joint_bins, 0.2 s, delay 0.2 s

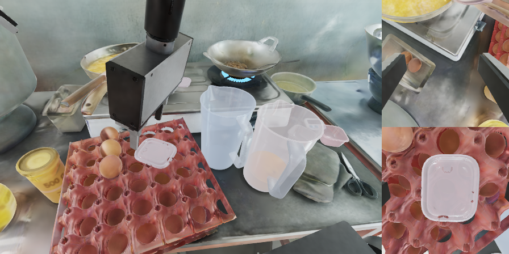R joints -102 -88 -44 100 -9 58 -5, 411 -28 226, 16 21 -96, 79 -62 0, 82. L joints 133 -82 36 43 20 86 41, 674 212 363, 15 -47 -87, -95 -31 0, 51. Torso joints 379. Base. Head -18 42. Camera 138 -25 462, 71 -23 -67, -30 -95 1

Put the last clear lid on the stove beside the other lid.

127 128 128 128 128 127 128 255 128 128 128 128 128 128 128 156 128 128 128 128 128 128
